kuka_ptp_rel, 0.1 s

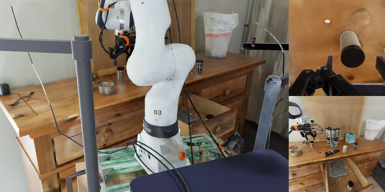R joints 26 21 -28 -114 17 141 -22, 648 -5 117, 17 3 -99, -18 98 0, 70. Camera -741 288 506, 88 -27 -38, -29 -96 0

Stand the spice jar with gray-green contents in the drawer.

PTP_REL {A1 -0.64, A2 1.63, A3 0.83, A4 0.28, A5 1.12, A6 1.13, A7 -0.70}
GRIP(69.7)
